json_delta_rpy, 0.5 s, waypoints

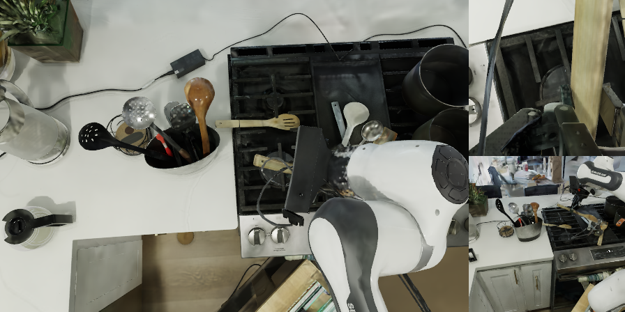R 414 -290 280, 37 14 -92, 57 -81 11, 23. Camera 422 -114 942, 16 -15 -98, -69 -73 0

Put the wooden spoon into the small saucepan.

{"arm": {"position": {"x": -66.6, "y": -203.5, "z": 49.9}, "rotation": {"roll": 3.8, "pitch": -9.1, "yaw": -6.4}, "grip": 0.00}}
